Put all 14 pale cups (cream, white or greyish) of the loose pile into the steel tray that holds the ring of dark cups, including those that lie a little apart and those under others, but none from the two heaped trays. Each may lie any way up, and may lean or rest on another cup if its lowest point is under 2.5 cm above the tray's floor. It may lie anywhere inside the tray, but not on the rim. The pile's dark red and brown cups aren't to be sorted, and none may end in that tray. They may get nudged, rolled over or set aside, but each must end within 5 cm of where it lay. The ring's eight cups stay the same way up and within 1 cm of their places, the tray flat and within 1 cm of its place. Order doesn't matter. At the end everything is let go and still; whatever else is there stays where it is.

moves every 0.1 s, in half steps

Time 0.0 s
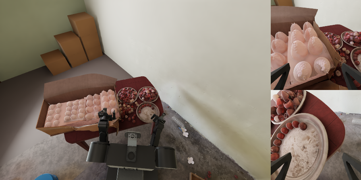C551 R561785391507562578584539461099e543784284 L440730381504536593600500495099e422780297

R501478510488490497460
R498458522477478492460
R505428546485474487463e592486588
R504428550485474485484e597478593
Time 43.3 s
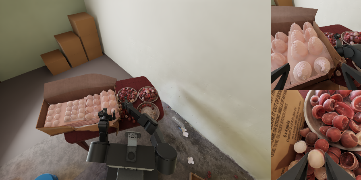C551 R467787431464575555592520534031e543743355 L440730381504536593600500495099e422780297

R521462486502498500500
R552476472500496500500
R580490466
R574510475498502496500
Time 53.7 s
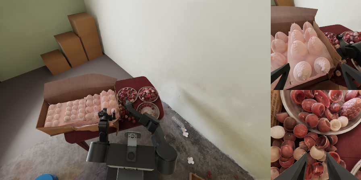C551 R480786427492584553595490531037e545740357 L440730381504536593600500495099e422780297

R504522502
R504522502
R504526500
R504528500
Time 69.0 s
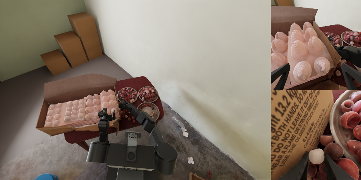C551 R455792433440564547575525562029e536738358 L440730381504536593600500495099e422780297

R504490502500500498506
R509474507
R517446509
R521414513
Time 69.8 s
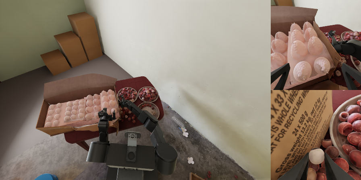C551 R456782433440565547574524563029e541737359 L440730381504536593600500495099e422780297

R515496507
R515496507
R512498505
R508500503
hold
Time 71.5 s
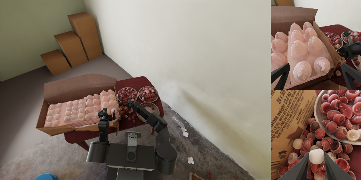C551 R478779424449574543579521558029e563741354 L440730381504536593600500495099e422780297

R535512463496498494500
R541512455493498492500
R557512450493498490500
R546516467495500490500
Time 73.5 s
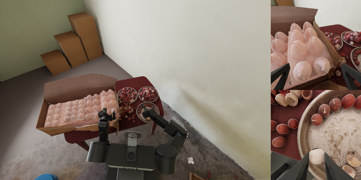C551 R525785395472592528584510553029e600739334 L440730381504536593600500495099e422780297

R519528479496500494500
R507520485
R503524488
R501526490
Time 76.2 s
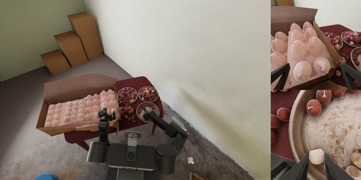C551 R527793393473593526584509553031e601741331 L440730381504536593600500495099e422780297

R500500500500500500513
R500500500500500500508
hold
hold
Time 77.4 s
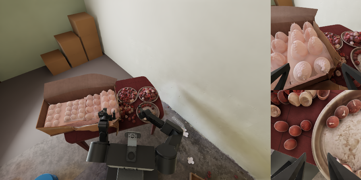C551 R515786393474593525584509554041e592742339 L440730381504536593600500495099e422780297

R451480514506498494500e461480545
R419478512504494498500e444480556
R445478512504494500500
R457486513504496498500
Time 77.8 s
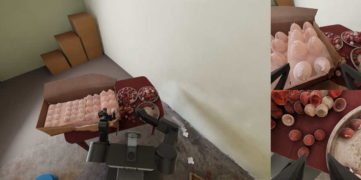C551 R503785393475593525582507556041e583741346 L440730381504536593600500495099e422780297

R455492515
R429486517504498496500
R447480514e457472539
R457484515504498498500e463466537
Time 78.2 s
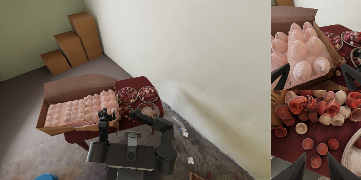C551 R492785393476594525582505558041e573740351 L440730381504536593600500495099e422780297

R461486521503500492500
R441488516504498496500
R445484510504496498500
R471496514
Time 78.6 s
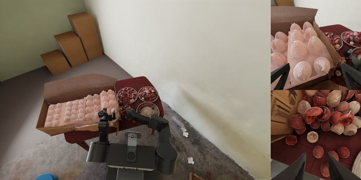C551 R481785393478594525581504559041e564738355 L440730381504536593600500495099e422780297

R485502521
R485504517e479476520
R483502513504498498500e479474520
R489496515504498496500
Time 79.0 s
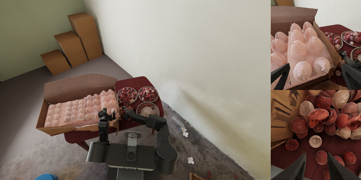C551 R478789393480595524581502559041e560737357 L440730381504536593600500495099e422780297

R491492517
R489492515
R489494513
R489498513502500498500
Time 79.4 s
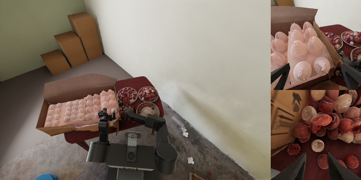C551 R475789394480595525581502559041e557737358 L440730381504536593600500495099e422780297

R493496511e491482511
R499494510
R505488512
R505484516
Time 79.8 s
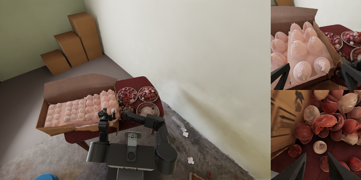C551 R474791394480595525580501559041e556736358 L440730381504536593600500495099e422780297

R505484514
R505484514
R505488510
R502496504
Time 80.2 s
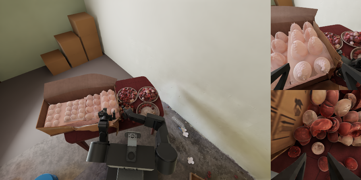C551 R474789396480595526581501559041e556735359 L440730381504536593600500495099e422780297

hold
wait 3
R504506500500500500507
R504512500502500500507
R504514498
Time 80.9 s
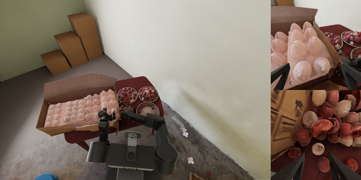C551 R474789396480594527581500559047e556735359 L440730381504536593600500495099e422780297

R504520498
R504524498
R504528498
R502530494
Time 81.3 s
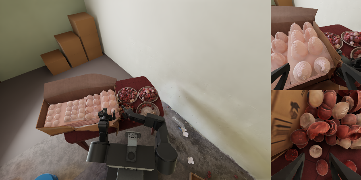C551 R475790398480594528581499559047e555735359 L440730381504536593600500495099e422780297

R501534490
R501532486
R499532486
R497530488
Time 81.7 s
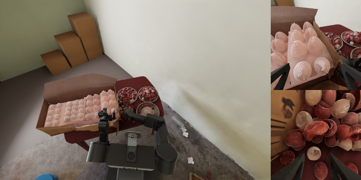C551 R475793398480594528581499559047e555736358 L440730381504536593600500495099e422780297

R497532488
R493534486
R493532486
R491528483
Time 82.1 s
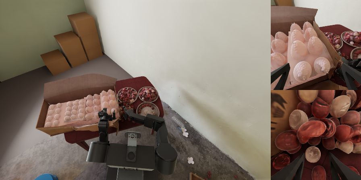C551 R476796399481594529581499558047e555737358 L440730381504536593600500495099e422780297

R489520483
R487518481
R487516481
R489516481
R489516481
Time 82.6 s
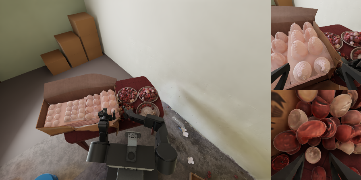C551 R476797399481594528581499558047e555738358 L440730381504536593600500495099e422780297

R489516481
R491512487
R496504494
hold
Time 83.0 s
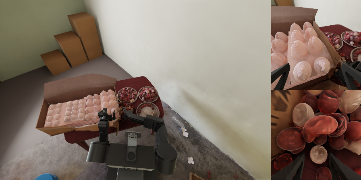C551 R475798397480594527581500559047e554739357 L440730381504536593600500495099e422780297

hold
R500500500500500500495
R500500500500500500495
R500500500500500500492
R500500500500500500492
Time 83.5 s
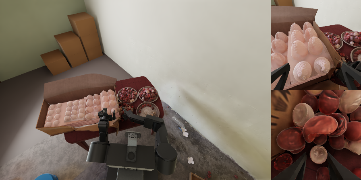C551 R475798397480594527581500559038e554739357 L440730381504536593600500495099e422780297

R500500500500500500492
R500500500500500500492
R500500500500500500492
R500500500500500500492
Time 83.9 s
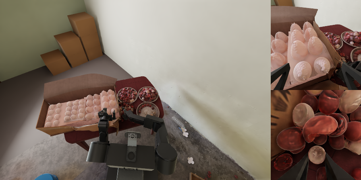C551 R475798397480594527581500559030e554739357 L440730381504536593600500495099e422780297

R500500500500500500495
R500500500500500500495
R500486506500500500506
R501472512
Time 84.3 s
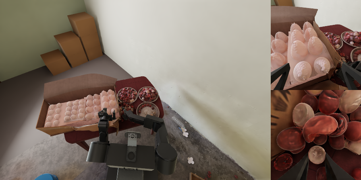C551 R475798397481595526581500559030e554739357 L440730381504536593600500495099e422780297

R499444512
R497418514
R519412517506498506500
R547426513506498506500
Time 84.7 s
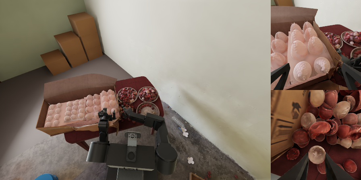C551 R475788397480595526580501559030e557735359 L440730381504536593600500495099e422780297

R571454507
R585472512502504502500
R579472508
R577476507
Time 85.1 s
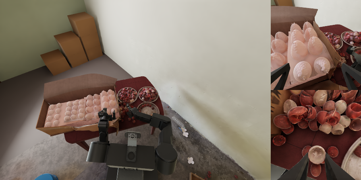C551 R488786397480595526581501558030e568733357 L440730381504536593600500495099e422780297

R581480504
R580482502500502504500
R580486502
R582488502
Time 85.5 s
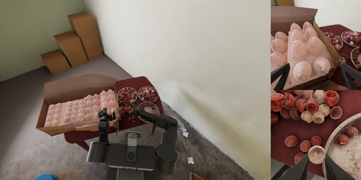C551 R504784398479594526582502558030e582731352 L440730381504536593600500495099e422780297

R580492496
R578494494500502504500
R572512493
R560524492
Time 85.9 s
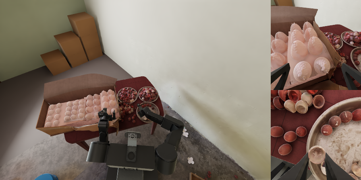C551 R516785398478594527581503558030e593730347 L440730381504536593600500495099e422780297

R549528490
R542520497
R532520500
R526522502498506500500
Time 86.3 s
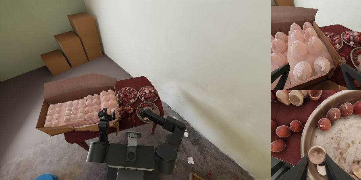C551 R519789397476593527581504559030e596731344 L440730381504536593600500495099e422780297

R522524498498506498500
R520522499
R516518501
R514518501
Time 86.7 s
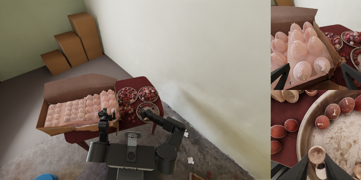C551 R520792397477593527582504557030e596732343 L440730381504536593600500495099e422780297

R512518499
R512518499
R512510501
R510504501
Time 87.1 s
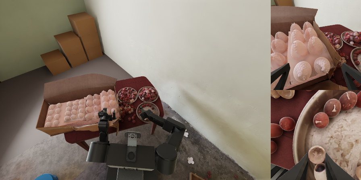C551 R521795397477594527582504557030e596733343 L440730381504536593600500495099e422780297

R508502501
R508502501
R508502501
R506500502
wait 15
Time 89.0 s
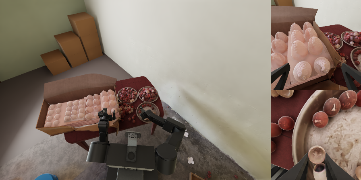C551 R522795397477594526582504557030e596733343 L440730381504536593600500495099e422780297

R500498500500500500514
R500498500500500500512
R500498500500500500507
hold
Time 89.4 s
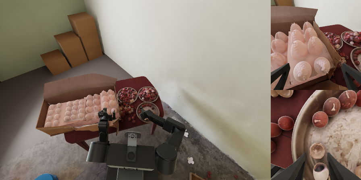C551 R522795397477594526582504557041e596733343 L440730381504536593600500495099e422780297

hold
hold
R502464502
R505430508
R471426518497510508500
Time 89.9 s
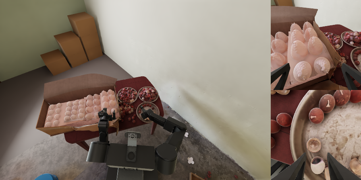C551 R525791397480595525584504553041e596731343 L440730381504536593600500495099e422780297

R432438525491522515500
R426470507491512513500
R410478506491508513500
R423478514485522511500
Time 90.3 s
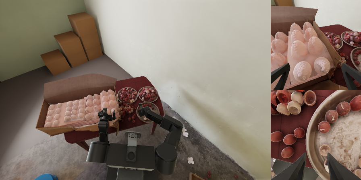C551 R515786399478595520591513539041e589732348 L440730381504536593600500495099e422780297

R435478517491516511500
R421472514491514513500
R425474515485524513500
R431476515491514511500
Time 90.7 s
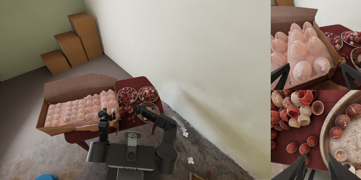C551 R504783401475596515595521524041e579734352 L440730381504536593600500495099e422780297

R423470514491512511500
R425474515485524511500
R431474515491516511500
R422472510491514513500e440484526
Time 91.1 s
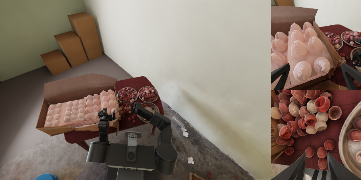C551 R493781402471595510596528508041e568735356 L440730381504536593600500495099e422780297

R427474513485524513500e432482527
R439472518492514507500
R428474509491512511500
R438482508489518509500
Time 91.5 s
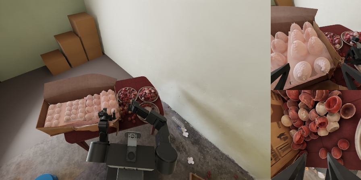C551 R485779405468595507594532492041e559733359 L440730381504536593600500495099e422780297

R436482509489516511500
R448482504493508509500
R460492505494506506500
R464498505496506504500
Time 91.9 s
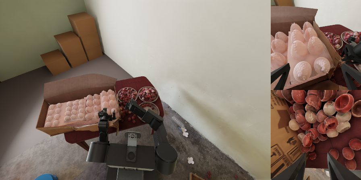C551 R479778407466594506592534483041e552734360 L440730381504536593600500495099e422780297

R460498501494504506500
R460500495494500506500
R466502494494502506500
R468502494496502506500
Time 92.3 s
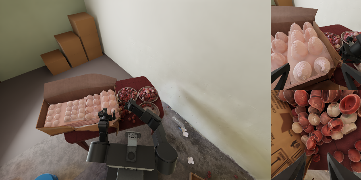C551 R476779408465593506591535479041e548734360 L440730381504536593600500495099e422780297

R463504493494502506500e476496504
R461508489492502505500e474496502
R473502494
R476494496
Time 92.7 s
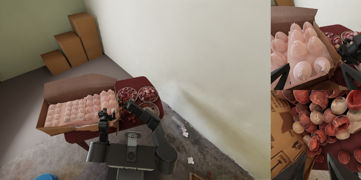C551 R473781407463593503590537476041e546734360 L440730381504536593600500495099e422780297

R480492495
R480492495
R480492495
R480492495
R484494497
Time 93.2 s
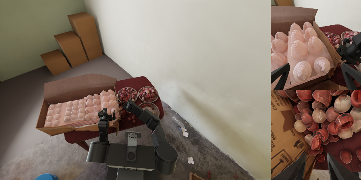C551 R471780407463593503590537477041e545734360 L440730381504536593600500495099e422780297

R492496499
hold
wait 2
R496502498500500500495
R492506497500500500495
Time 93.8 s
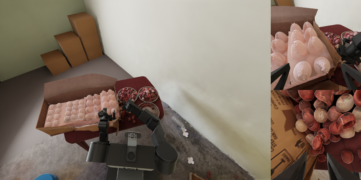C551 R471780407463593503590537477037e544734360 L440730381504536593600500495099e422780297

R489506493
R491512493
R494518494
R494522496
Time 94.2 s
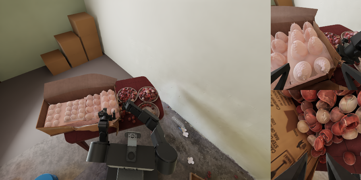C551 R469781407463593505590537477036e543734360 L440730381504536593600500495099e422780297

R493526492
R493528490
R493530490
R493532490
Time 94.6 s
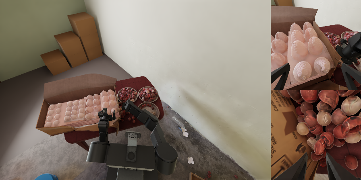C551 R468783408463593505590537478036e542734360 L440730381504536593600500495099e422780297

R493530490
R493530488
R493530488e498506496
R491530489e496504498
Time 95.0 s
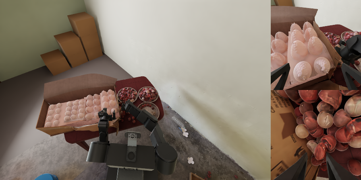C551 R467786408463593505590538477036e540735360 L440730381504536593600500495099e422780297

R495526492
R498516494
R495510490
R495508490
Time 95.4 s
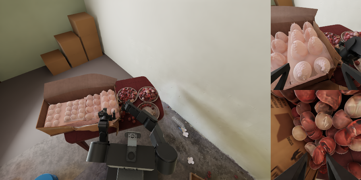C551 R467788409463593505590537477036e540735360 L440730381504536593600500495099e422780297

R495508490
R495508490
R497508492
R497508492
R499508492
R500506494
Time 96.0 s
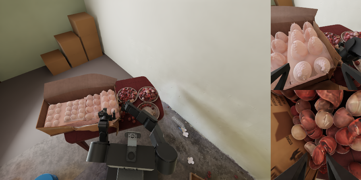C551 R467789408463593504590537477036e539735359 L440730381504536593600500495099e422780297

R500502496
R500500500
hold
R500500500500500500495
R500500500500500500495
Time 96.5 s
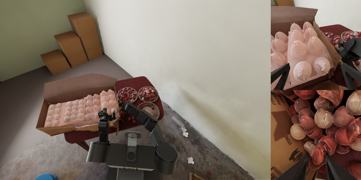C551 R467789408463593503590537477032e539736359 L440730381504536593600500495099e422780297

R500500500500500500492
R500500500500500502492
R500500500500500502492
R500500500500500500492
